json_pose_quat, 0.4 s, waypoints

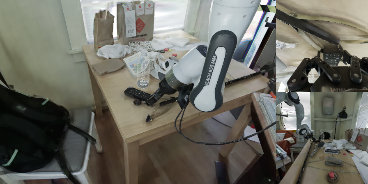R 552 -137 21, 49 -17 -85, 32 95 0, 68. Camera 476 466 557, 18 -75 -63, -97 -25 2
{"arm": {"position": [0.552, -0.137, 0.021], "rotation": [0.267, 0.156, 0.950, -0.045], "gripper": 0.068}}

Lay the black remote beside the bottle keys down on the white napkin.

{"arm": {"position": [0.556, -0.139, 0.017], "rotation": [0.268, 0.157, 0.949, -0.044], "gripper": 0.067}}
